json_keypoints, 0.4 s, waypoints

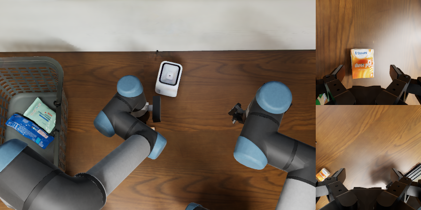R 328 -260 349, 0 -2 -100, -67 -74 2, 85. L 403 56 80, -23 -13 -96, -97 2 23, 83. Camera 44 9 1412, 32 0 -95, -1 -100 0
{"right": {"points": [328.2, -257.2, 468.9, 362.9, -220.8, 348.0, 292.3, -298.5, 349.9]}, "left": {"points": [431.2, 71.6, 195.6, 353.0, 56.8, 92.0, 453.5, 54.9, 68.0]}}

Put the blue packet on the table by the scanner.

{"left": {"points": [431.7, 169.3, 316.7, 354.1, 159.0, 211.8, 455.6, 144.2, 190.5]}}
